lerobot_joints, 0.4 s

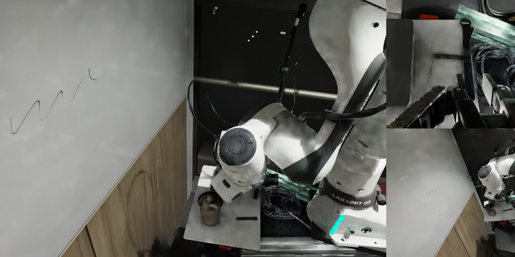R joints -14 -12 42 -171 -29 135 -43, 224 -1 119, -13 -59 -80, -99 -1 16, 28. Camera 228 593 683, 25 -80 -55, -96 -29 0
{"j1.pos": -13.6, "j2.pos": -12.1, "j3.pos": 41.6, "j4.pos": -170.6, "j5.pos": -29.3, "j6.pos": 134.5, "j7.pos": -42.6, "grip.pos": 32}

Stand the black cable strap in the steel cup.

{"j1.pos": -18.9, "j2.pos": -2.3, "j3.pos": 44.4, "j4.pos": -169.4, "j5.pos": -44.4, "j6.pos": 134.4, "j7.pos": -25.8, "grip.pos": 32}
